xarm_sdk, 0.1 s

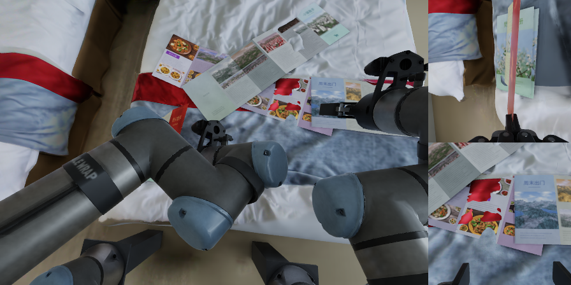R 500 -354 243, 43 0 -90, 0 -100 0, 87. L 328 82 191, 5 71 -71, -4 -70 -71, 2. Camera 251 -64 717, 28 6 -96, 10 -99 -3
right.set_servo_cartesian([500.4, -353.7, 242.7, 179.8, -25.7, 0.2])
right.set_gripper_position(844)
left.set_servo_cartesian([328.3, 81.8, 191.2, -134.9, -0.1, -3.7])
left.set_gripper_position(18)

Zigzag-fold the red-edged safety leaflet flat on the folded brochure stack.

right.set_servo_cartesian([500.2, -353.7, 242.7, 179.8, -25.7, 0.1])
right.set_gripper_position(846)
left.set_servo_cartesian([326.5, 72.0, 142.0, -151.8, 0.0, -3.8])
left.set_gripper_position(0)
